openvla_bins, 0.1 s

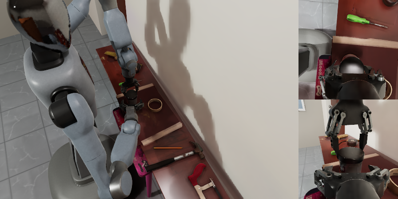R -110 -4 1444, -5 -54 84, 100 -4 3, 103. L -112 -32 1419, 0 60 80, 88 -38 28, 72. Camera 1201, 0 -60 -80

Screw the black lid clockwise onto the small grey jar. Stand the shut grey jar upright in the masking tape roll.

128 134 119 128 128 128 255 130 124 122 128 129 128 74
